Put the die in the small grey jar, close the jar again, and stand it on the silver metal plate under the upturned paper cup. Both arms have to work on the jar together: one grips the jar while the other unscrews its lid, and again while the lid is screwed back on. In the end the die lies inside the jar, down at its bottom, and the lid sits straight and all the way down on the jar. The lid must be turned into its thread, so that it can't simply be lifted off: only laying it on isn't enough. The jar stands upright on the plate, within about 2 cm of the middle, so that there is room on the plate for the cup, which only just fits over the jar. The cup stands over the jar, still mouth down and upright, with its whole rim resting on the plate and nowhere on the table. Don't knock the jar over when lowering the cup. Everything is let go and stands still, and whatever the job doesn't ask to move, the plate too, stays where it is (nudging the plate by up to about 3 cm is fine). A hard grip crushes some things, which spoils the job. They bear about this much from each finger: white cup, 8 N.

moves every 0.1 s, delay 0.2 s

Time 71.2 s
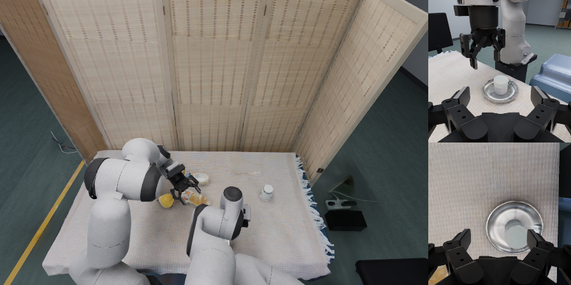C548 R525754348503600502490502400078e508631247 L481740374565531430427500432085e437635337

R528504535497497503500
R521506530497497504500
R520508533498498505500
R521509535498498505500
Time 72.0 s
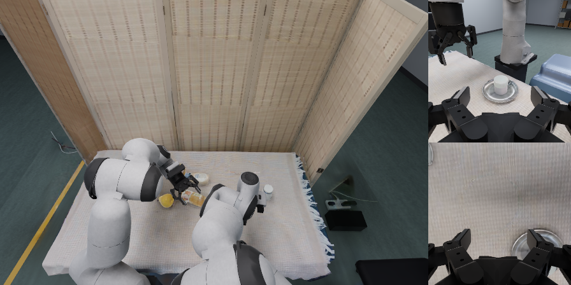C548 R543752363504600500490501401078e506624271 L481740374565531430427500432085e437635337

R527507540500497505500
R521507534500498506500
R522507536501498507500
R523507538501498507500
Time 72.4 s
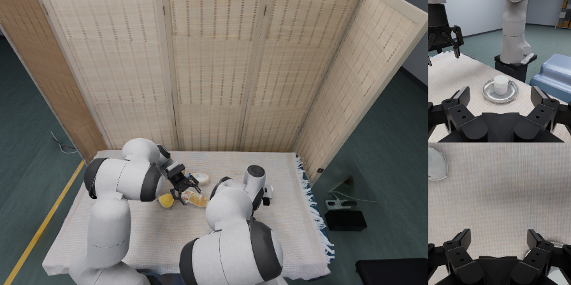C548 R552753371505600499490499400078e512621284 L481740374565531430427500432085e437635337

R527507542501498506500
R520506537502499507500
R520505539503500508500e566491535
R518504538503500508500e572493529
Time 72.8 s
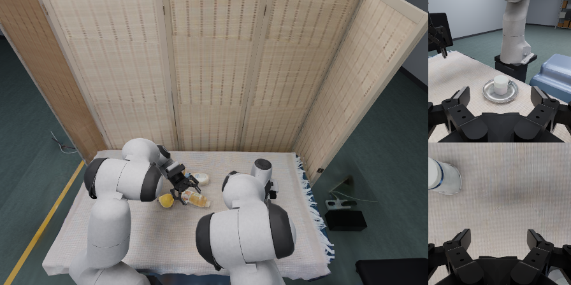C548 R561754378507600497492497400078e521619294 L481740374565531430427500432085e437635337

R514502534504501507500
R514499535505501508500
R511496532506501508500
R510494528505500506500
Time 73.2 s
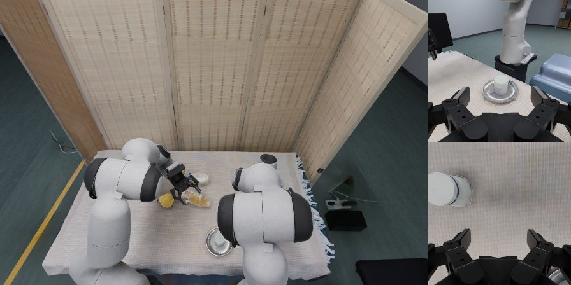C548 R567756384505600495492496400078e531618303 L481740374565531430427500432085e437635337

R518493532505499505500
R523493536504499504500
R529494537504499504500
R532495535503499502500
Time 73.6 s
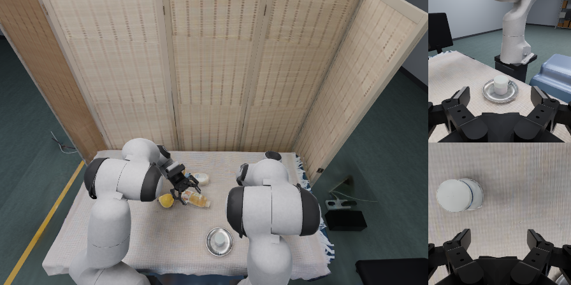C548 R570756391501600498491498400078e535619308 L481740374565531430427500432085e437635337

R525496527
R520497525
R516496524503499501500
R515496524503499502500
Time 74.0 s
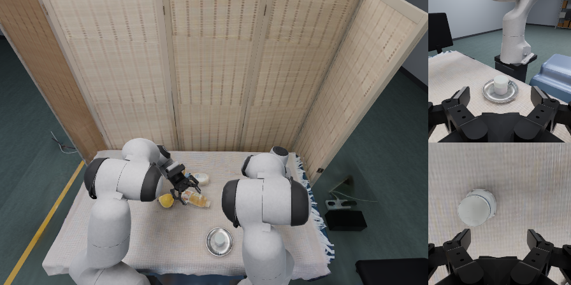C548 R577755396501600497491497400078e533622314 L481740374565531430427500432085e437635337

R516495523504499502500
R516495522504499502500
R515494521504499502500
R514494520504500503500
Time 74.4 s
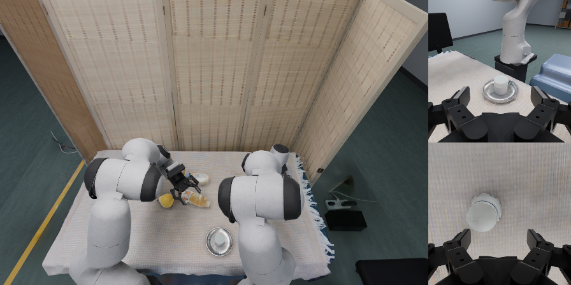C548 R579756399502600496492496400078e531624318 L481740374565531430427500432085e437635337

R514494521504500503500
R513494520505499503500
R511495518505499502500
R508495515505499502500
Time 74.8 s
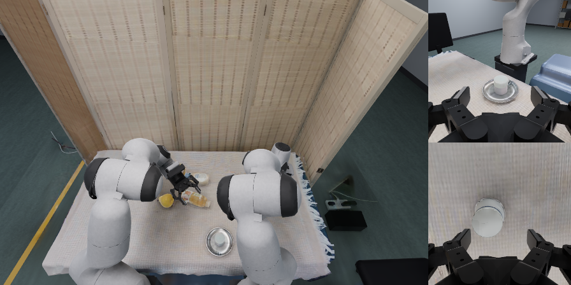C548 R581756401502600496491496400078e530626320 L481740374565531430427500432085e437635337

R506494514505499503500
R506494514505499503500
R506494514505499503500
R507494512504499502500
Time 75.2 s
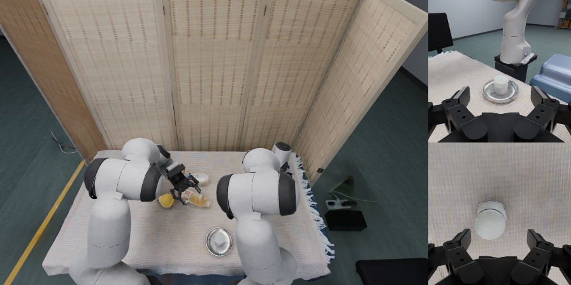C548 R582756402502600496491496400078e530626321 L481740374565531430427500432085e437635337

R505496508503500501500
R502498504
hold
hold
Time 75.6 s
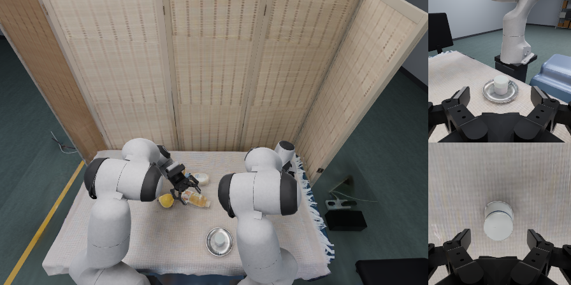C548 R584754405500600500492500400078e531626322 L481740374565531430427500432085e437635337

hold
hold
hold
hold
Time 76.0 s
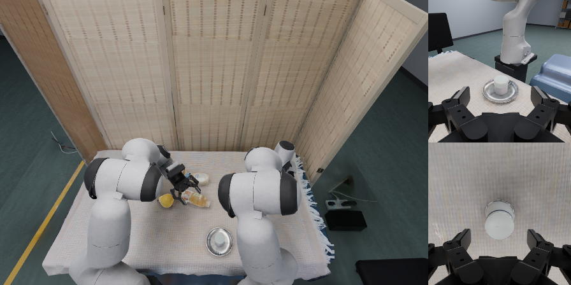C548 R583754405500600500492500400078e531627322 L481740374565531430427500432085e437635337

R501507499500500500492
R501512499500500500492
R501515499500500500493
R502517499
R502515499
R502513499
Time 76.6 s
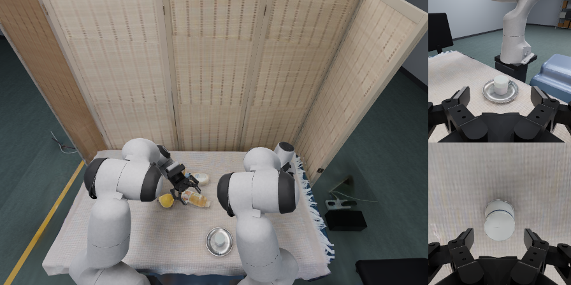C548 R583757405499600500491500400070e530628324 L481740374565531430427500432085e437635337

R502511500
R501510501
R501509501
R501506501
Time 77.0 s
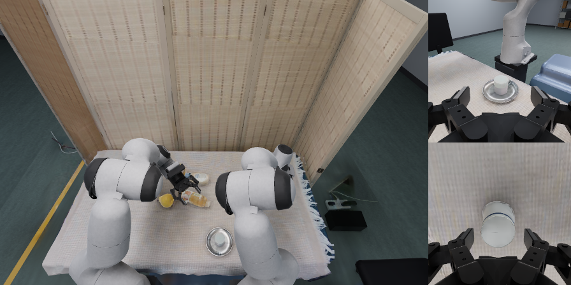C548 R583761405500600500491499400070e529630326 L481740374565531430427500432085e437635337

R501503501
R501500502
R501499502
R501499502
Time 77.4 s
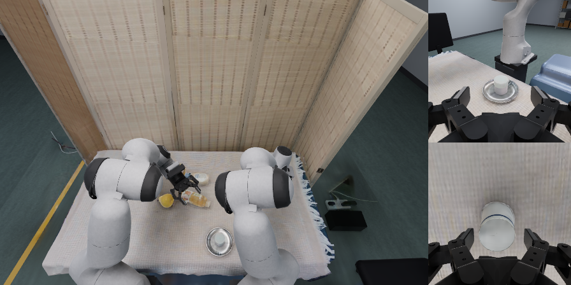C548 R583763404500600499491499400070e529631328 L481740374565531430427500432085e437635337

R500499502
R500499501
R499499501
hold
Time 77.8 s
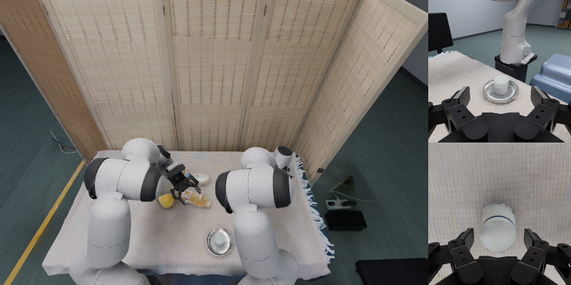C548 R584763405500600500492500400070e529631328 L481740374565531430427500432085e437635337

hold
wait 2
R499499500500500500485
R499499500500500500485
R499499500500500500487
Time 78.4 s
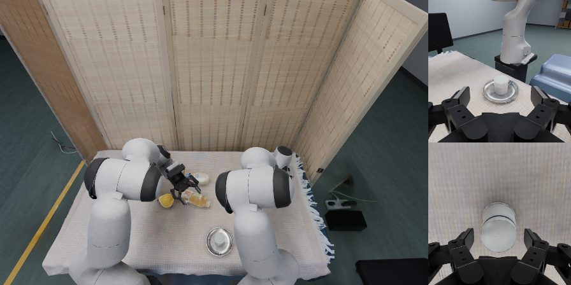C548 R584763405500600500492500400068e529631328 L481740374565531430427500432085e437635337

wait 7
R500502499
R500504499
R500506499
R500508499
R501510499
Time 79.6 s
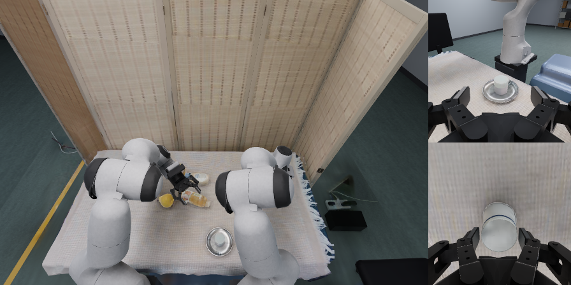C548 R583763405500600500492500400055e529631328 L481740374565531430427500432085e437635337

R503512499
R505513498
R506514498
R507515498
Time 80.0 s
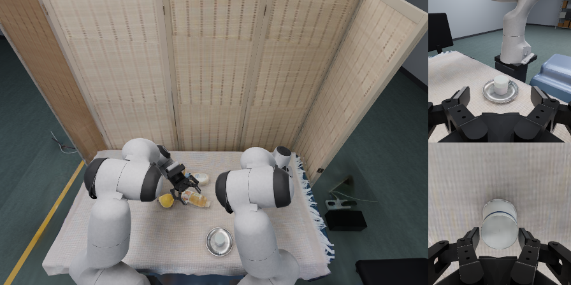C548 R582764405498600500492500400055e530631328 L481740374565531430427500432085e437635337

R507515498
R507513498
R507511498
R506511498
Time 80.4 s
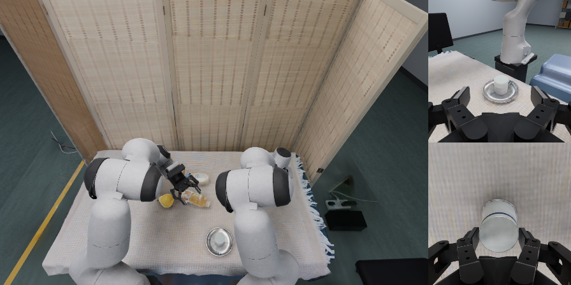C548 R582766405498600501492500400055e530632329 L481740374565531430427500432085e437635337

R506510498
R506510498
R506509498
R506505498
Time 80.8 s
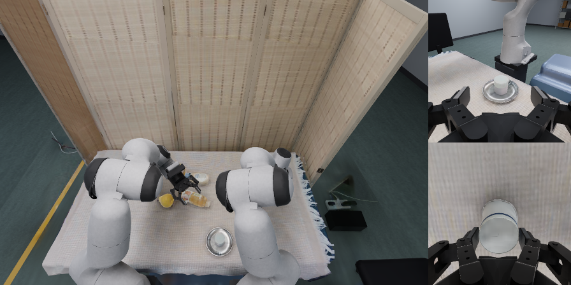C548 R582766405498600501492501400055e530632329 L481740374565531430427500432085e437635337

R506500498
R505488497
R504476496
R493470486
R479468476
R466469467e506467448
R457475458498500503500e514464441
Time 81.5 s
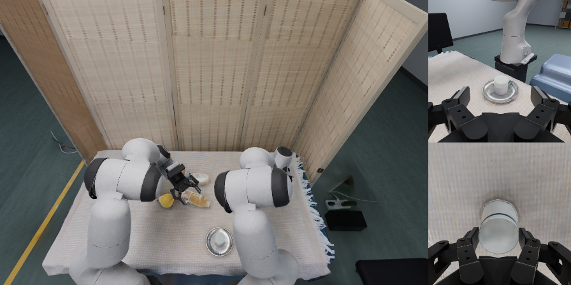C548 R584761405502600501492501400055e528630326 L481740374565531430427500432085e437635337

R454482453499500504500
R454487450499501504500
R463494459499501504500
R465498463499501506500
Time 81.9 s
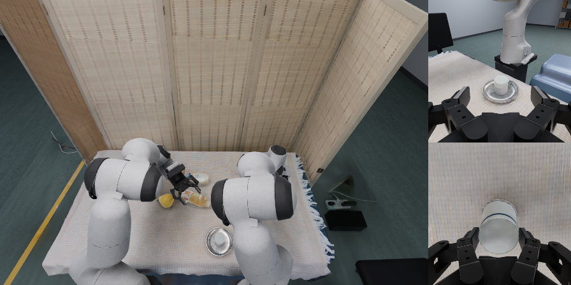C548 R575754397505600500493501400055e527623314 L481740374565531430427500432085e437635337

R470502469499500506500
R469501467499500505500e500491469
R464501462498500503500
R469503467498501502500
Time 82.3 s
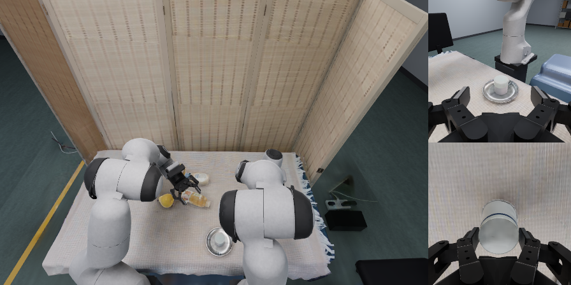C548 R567751390502600502492502400055e530618302 L481740374565531430427500432085e437635337

R470500463
R474497460497500498500
R472494455497500498500
R480495461497500497500
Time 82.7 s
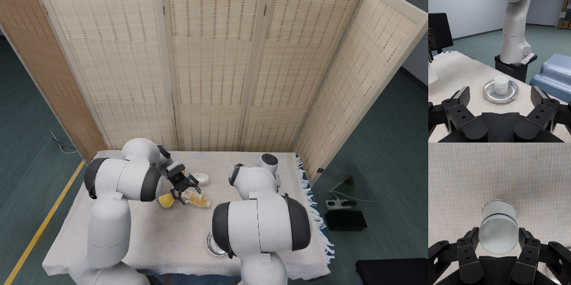C548 R556751383497600502492502400055e524618294 L481740374565531430427500432085e437635337

R478495460498500496500
R476495458498500497500
R472495454
R479497460
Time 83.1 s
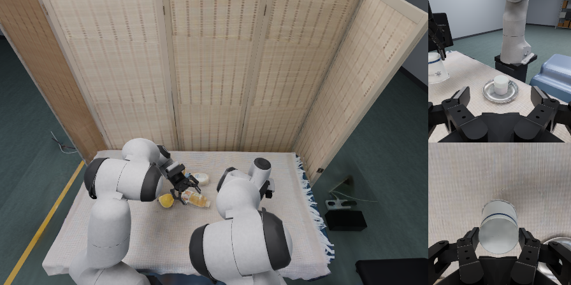C548 R547749376499600502492502400055e513621283 L481740374565531430427500432085e437635337

R478496459
R476496458
R471495454497502499500
R478497461497502499500
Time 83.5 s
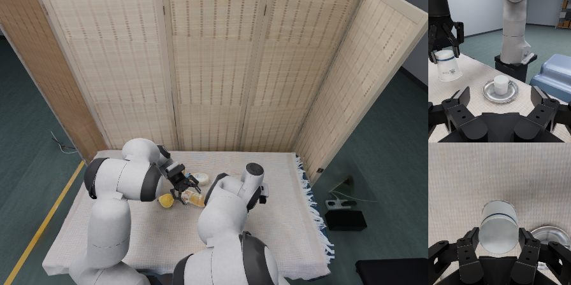C548 R539747368499600502494502400055e505625269 L481740374565531430427500432085e437635337

R478496460498502499500
R477496458498503499500
R472495454498503500500
R479497461498503499500
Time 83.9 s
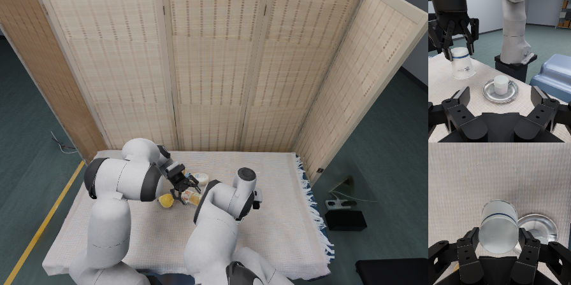C548 R531745360499600501495501400055e502631255 L481740374565531430427500432085e437635337

R478497460499503499500
R480498461499503499500
R480499461498503500500
R482500463498503499500e515533450
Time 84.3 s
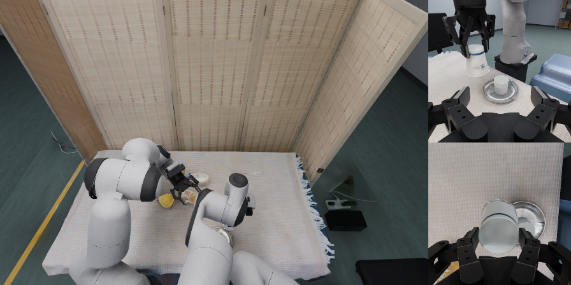C548 R522742351499600501495501400055e503638240 L481740374565531430427500432085e437635337

R489501470498503499500e511528461
R494506475498504499500
R497511478498504499500
R498515479498504499500
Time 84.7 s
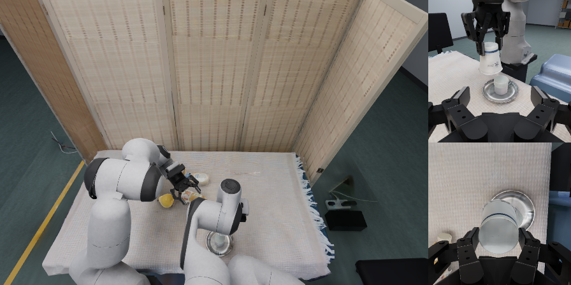C548 R516741345499600502495502400055e506644230 L481740374565531430427500432085e437635337

R499516479497503499500
R499516480497503499500
R499515482498503499500e505510488
R499514483498503499500e504511488
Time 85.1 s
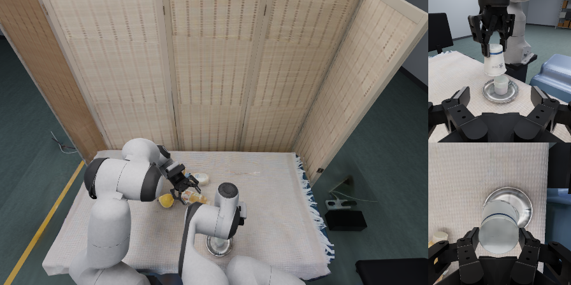C548 R514743343499600502495502400055e506647227 L481740374565531430427500432085e437635337

R500513484498503499500
R503510485498503499500
R504508486498503499500
R504507486498503499500
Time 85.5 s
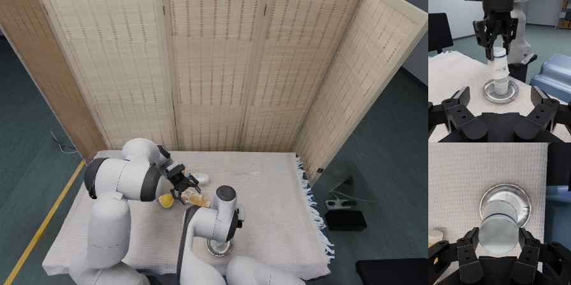C548 R512745342499600502495502400055e506648226 L481740374565531430427500432085e437635337

R504507487498503499500
R504506487498503499500
R504506487498503499500
R504506488498502499500
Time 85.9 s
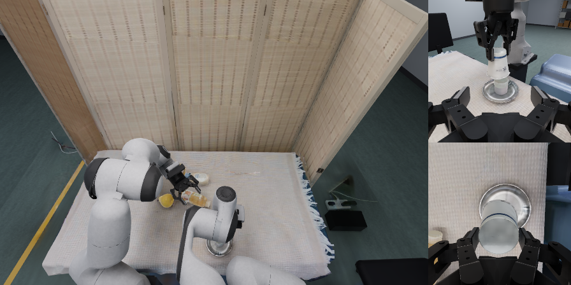C548 R512746341499600502494502400055e507648225 L481740374565531430427500432085e437635337

R503504491
R502502496
R500500499
hold
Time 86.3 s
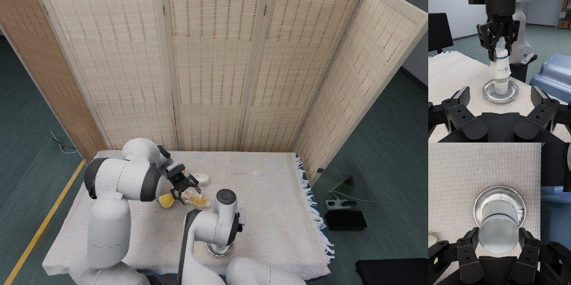C548 R513747338500600500492500400055e508649224 L481740374565531430427500432085e437635337

hold
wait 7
R496507501
R493515501
R494523501
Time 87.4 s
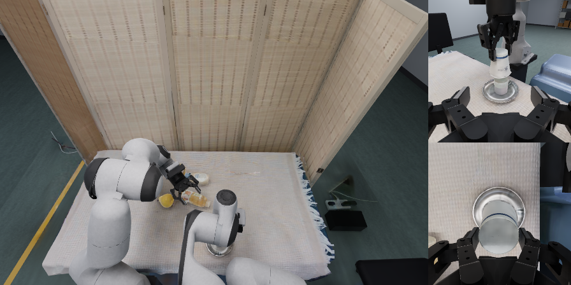C548 R513747338500600500492500400055e508650223 L481740374565531430427500432085e437635337

R496528502
R498523501
R498523500
R498521500498498502500e491480525
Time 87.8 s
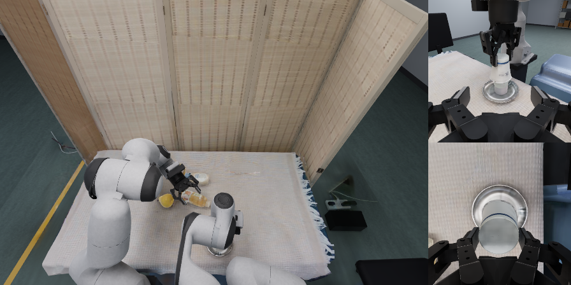C548 R512753338501600502491502400055e506650225 L481740374565531430427500432085e437635337

R498521501498498502500e490482525
R499516501
R498513502
R496512502
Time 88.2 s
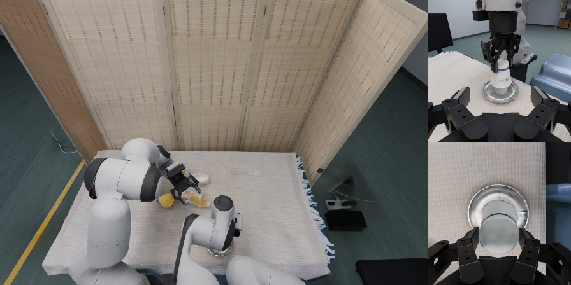C548 R513758338501600500490500400055e503648229 L481740374565531430427500432085e437635337

R496513501
R496513501
R496513501e495487518
R496512501e495488517
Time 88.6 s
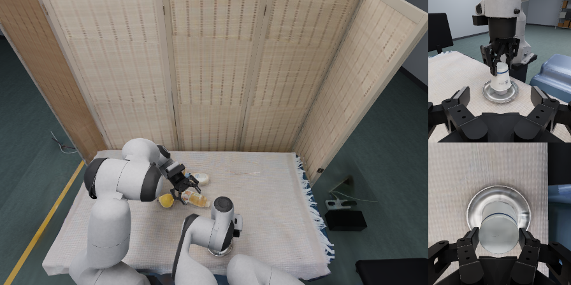C548 R513761338501600501490501401055e501647231 L481740374565531430427500432085e437635337

R497509501
R497505502
R497503501
R496503501
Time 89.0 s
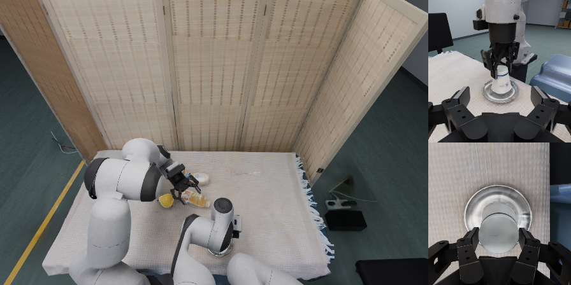C548 R513763338501600500490500401055e499647233 L481740374565531430427500432085e437635337

R496503501
R496503500
R497502500
R498501500
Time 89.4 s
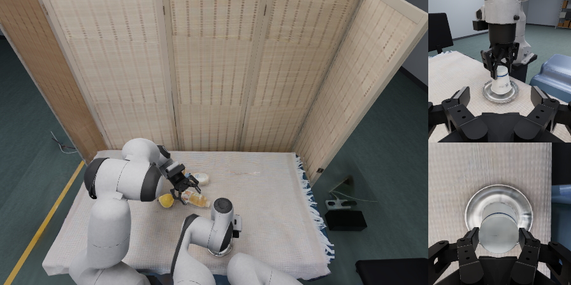C548 R512764338500600500492500400055e499646234 L481740374565531430427500432085e437635337

hold
hold
hold
R501498500
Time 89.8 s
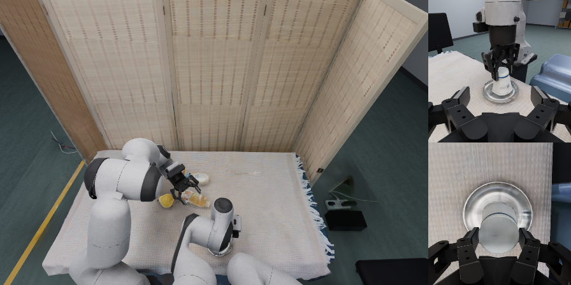C548 R511764338499600499492499400055e500643236 L481740374565531430427500432085e437635337

R501498500
R501498500
R501498500
R501498500
hold
R501499500501500499525
R501499499501500499525
R502499499501500499523
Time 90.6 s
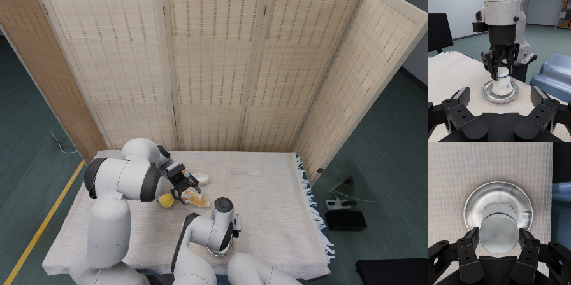C548 R511764339499600499492499400057e500643236 L481740374565531430427500432085e437635337

R502499500501500499511
R503499500
R503500500
R503500499
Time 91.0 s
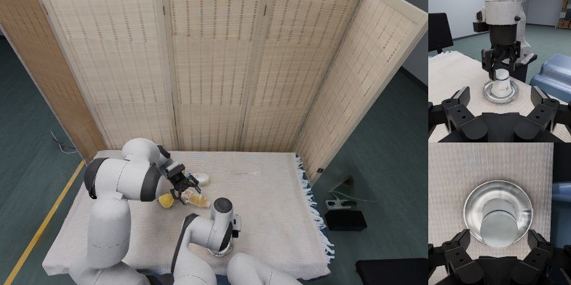C548 R511764339499600500493500400080e500643236 L481740374565531430427500432085e437635337

R503501499
R502501498
R501501498
R500501498
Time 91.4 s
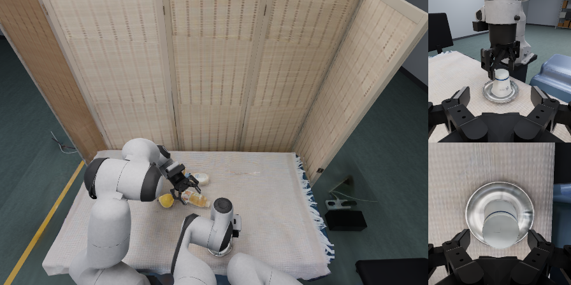C548 R512764339500600501493501400080e500644235 L481740374565531430427500432085e437635337

R500490499
R500479500
R501461500
R503447501
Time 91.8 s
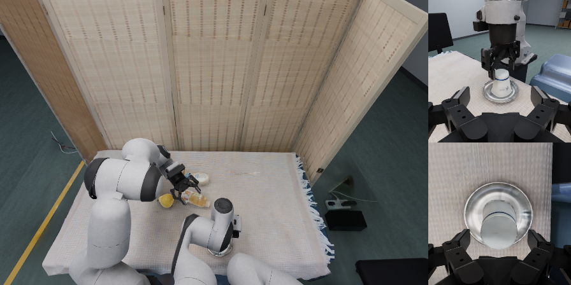C548 R511762338498600500491500400080e502645233 L481740374565531430427500432085e437635337

R504444501
R505447502501499497500
R506464502501499496500
R506479503501500496500
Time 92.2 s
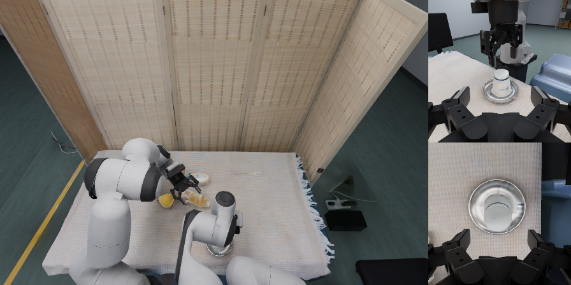C548 R510748338496600499492499400080e506650225 L481740374565531430427500432085e437635337

R506490503500500496500
R505495503499500496500
R505497502498499497500
R505497502498499497500
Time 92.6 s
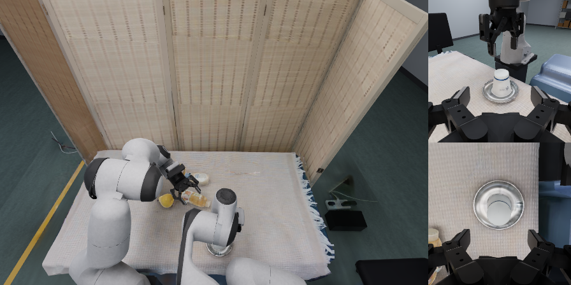C548 R510744338497600501492501400080e508655220 L481740374565531430427500432085e437635337

R503497503e495496506
R500498503
R499499502
hold
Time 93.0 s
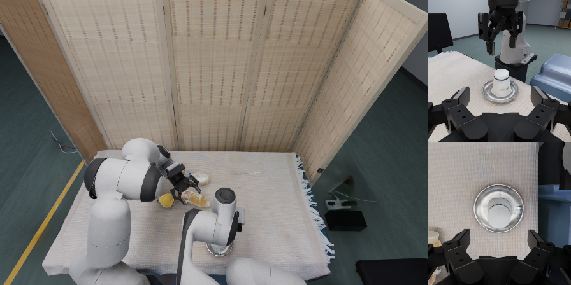C548 R512743338500600501492501400080e507655220 L481740374565531430427500432085e437635337

hold
R499502499
R499503499
R499502499
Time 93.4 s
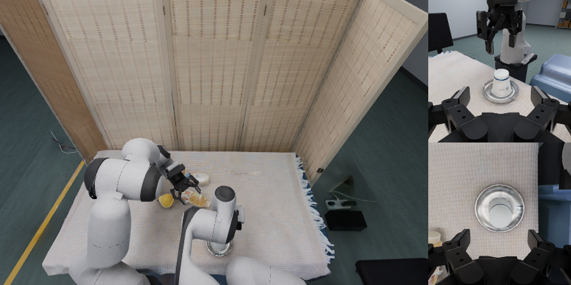C548 R512742339500600500492500400080e506655221 L481740374565531430427500432085e437635337

hold
hold
hold
hold
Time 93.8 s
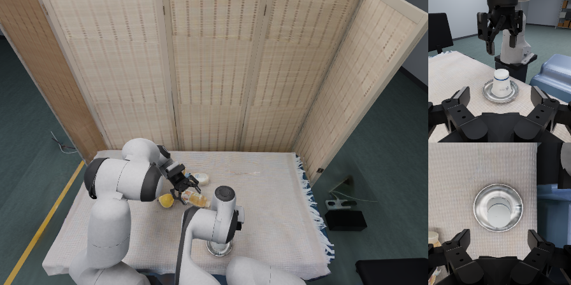C548 R511743338499600499492499400080e506654221 L481740374565531430427500432085e437635337

hold
hold
hold
hold
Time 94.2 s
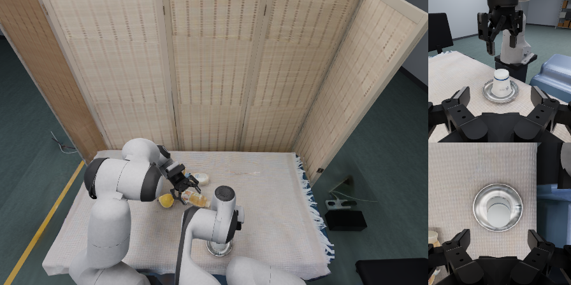C548 R511743338499600499492499400080e506654222 L481740374565531430427500432085e437635337

hold
hold
hold
hold
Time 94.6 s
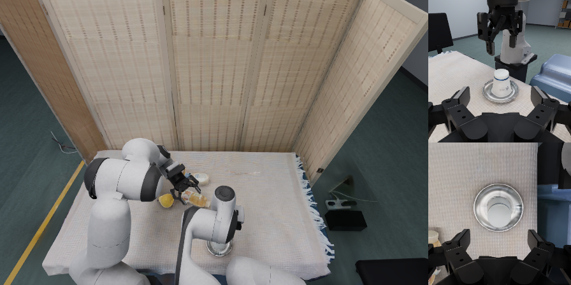C548 R511743338499600499492499400080e506654222 L481740374565531430427500432085e437635337

hold
hold
hold
hold
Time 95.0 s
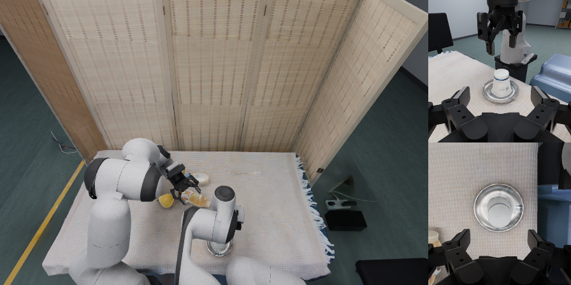C548 R511743338500600499493499400080e506654222 L481740374565531430427500432085e437635337

done
